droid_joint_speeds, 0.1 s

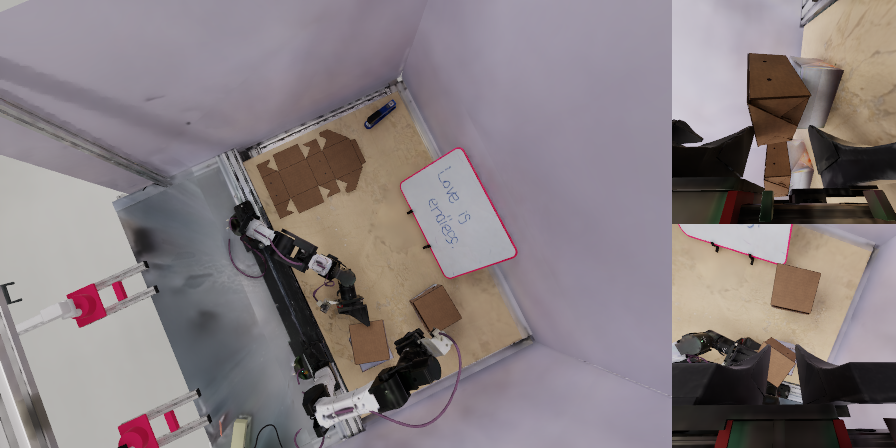R joints 0 88 112 -75 -10 -12, 338 -283 333, 61 17 -77, 26 -97 0, 39. L joints -55 130 62 62 50 93, 225 -205 101, -26 -96 -7, -2 8 -100, 88. Camera 236 43 1490, 4 8 -100, 89 -45 0

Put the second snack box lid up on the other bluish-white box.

[0.00, 0.00, 0.00, 0.00, 0.00, 0.00, 0.55, -0.12, -0.35, 0.18, -0.78, -0.13, 0.18, 0.00]
